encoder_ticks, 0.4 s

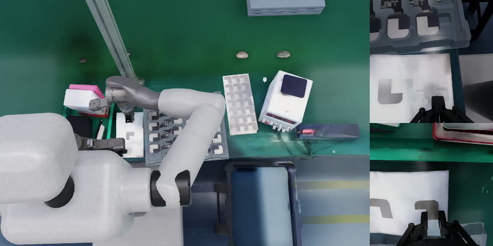R joints 59 24 -95 -92 11 68 47, 329 -52 30, -1 0 -100, 100 -1 -1, 16. L joints 4 34 49 -113 16 35 -46, 186 -25 12, 0 -62 -78, -100 0 0, 0. Camera -51 -267 1243, 27 0 -96, -3 -100 -1
2725,2320,971,999,2177,2825,2582,16,2089,2430,2610,762,2232,2446,1523,0

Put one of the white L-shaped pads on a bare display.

2870,2348,859,919,2461,2824,2387,10,2090,2429,2611,763,2232,2450,1523,0
